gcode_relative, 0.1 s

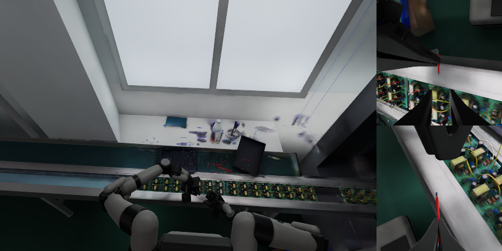R 298 -60 58, 37 73 -58, 89 -46 -1, 1. L 324 -14 112, -26 -50 -83, 0 86 -52, 17. Camera -91 16 1161, 65 4 -76, 6 -100 1

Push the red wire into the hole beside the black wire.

T1 G91 G1 X0.0 Y0.0 Z0.0 A0.0 B0.0 C0.0 S0.0
T2 G91 G1 X-4.4 Y-5.0 Z-6.0 A-0.5 B0.5 C0.4 S17.7
